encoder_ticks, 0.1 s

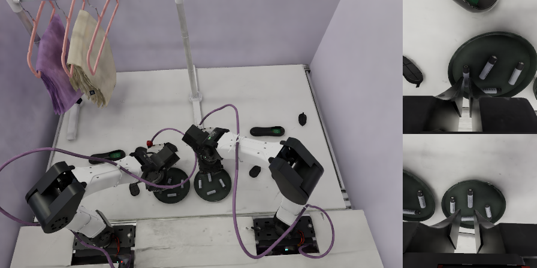R joints 50 99 66 -47 7 42, 201 -59 56, 21 6 -98, 14 -99 -3, 22. L joints -50 87 44 -38 -13 -54, 166 123 21, 28 2 -96, 8 -100 0, 9. Camera -166 -26 967, 50 -1 -86, -5 -100 -1
2615,3173,2795,1517,2128,2525,22,1476,3035,2552,1611,1898,1432,9

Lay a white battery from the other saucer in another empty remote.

2631,3169,2720,1631,2173,2533,22,1477,3016,2579,1562,1904,1432,0
